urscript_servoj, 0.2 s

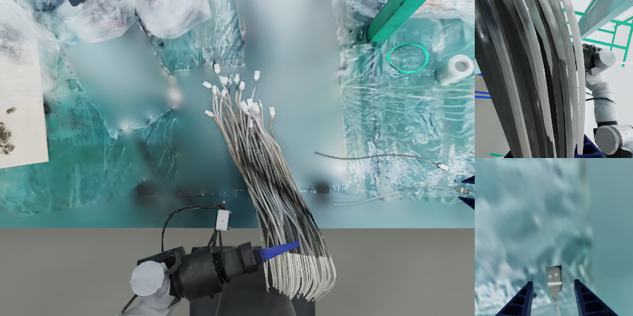R joints -10 -56 -3 -62 -71 79 -14, 258 -506 14, 3 16 -99, -98 21 0, 36. L joints 17 24 -39 -102 119 38 112, 159 -93 135, 34 -94 -5, 23 3 97, 27. Camera 299 2 851, 4 2 -100, -1 -100 -2
servoj([-0.1726, -0.9754, -0.0583, -1.0761, -1.2443, 1.3745, -0.2433]) # right
rq_move(167) # right
servoj([0.2886, 0.4156, -0.6800, -1.7874, 2.0825, 0.6647, 1.9562]) # left
rq_move(188) # left

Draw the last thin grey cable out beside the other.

rq_move(148) # right
servoj([0.2911, 0.3570, -0.6685, -1.6663, 2.0688, 0.6950, 2.0836]) # left
rq_move(255) # left
